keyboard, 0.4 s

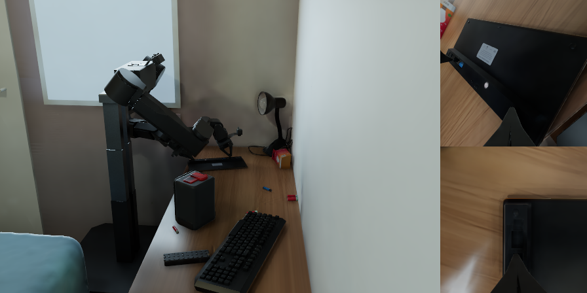R 49 762 1966, 39 92 8, 18 1 -98, 0. L -138 767 1932, 77 60 -21, -59 56 -58, 0. Camera 799, 0 34 94, 100 0 0

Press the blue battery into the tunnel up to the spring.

R> a1 f2 s1 e1 L> s1
